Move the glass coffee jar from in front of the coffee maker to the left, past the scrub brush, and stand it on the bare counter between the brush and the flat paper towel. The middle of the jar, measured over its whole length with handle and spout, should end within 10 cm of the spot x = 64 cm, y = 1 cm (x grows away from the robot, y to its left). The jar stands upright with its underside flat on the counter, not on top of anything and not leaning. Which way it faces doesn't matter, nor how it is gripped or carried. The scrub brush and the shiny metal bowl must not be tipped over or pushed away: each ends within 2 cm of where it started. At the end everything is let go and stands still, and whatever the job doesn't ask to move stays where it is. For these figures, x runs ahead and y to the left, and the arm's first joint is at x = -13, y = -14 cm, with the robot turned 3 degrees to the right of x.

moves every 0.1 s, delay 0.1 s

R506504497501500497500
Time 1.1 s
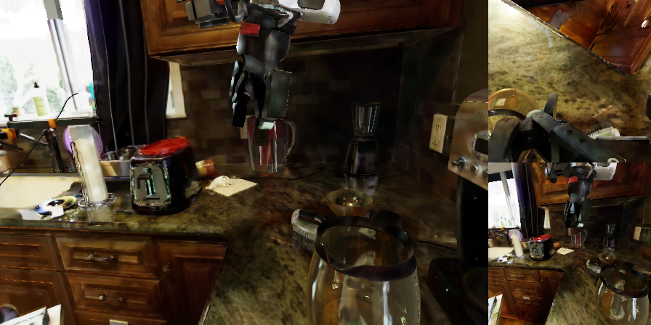C515 R496514350476597511466482592085e400439303

R512508494502500495500
R528518486505500488500
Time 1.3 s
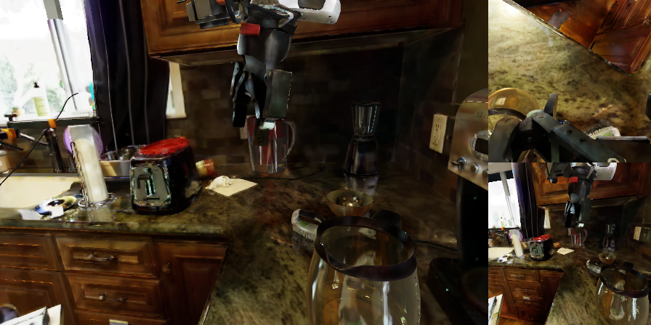C515 R497515350478597511467482592085e400439303

R541526478507500483500
R552536470509500477500
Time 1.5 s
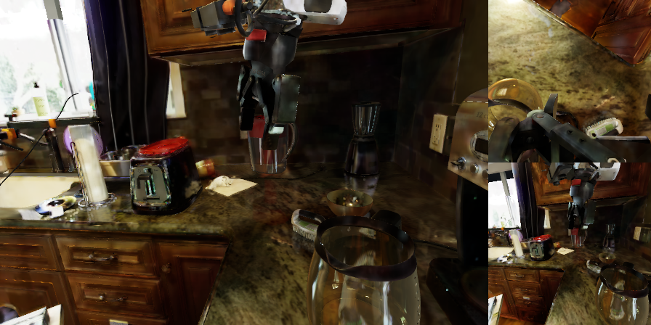C515 R504518349485598514466481592085e400439302

R557542467510500474500
R551546473511500474500
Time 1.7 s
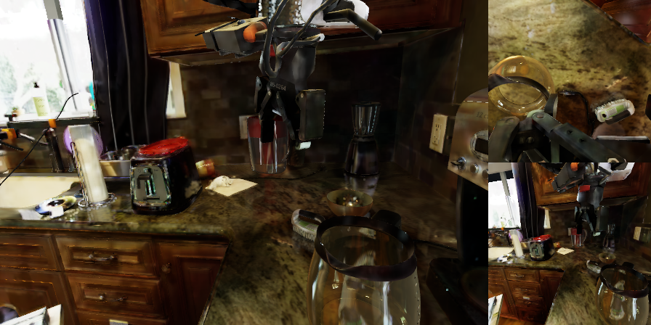C515 R514525344499598518464483591085e400439302

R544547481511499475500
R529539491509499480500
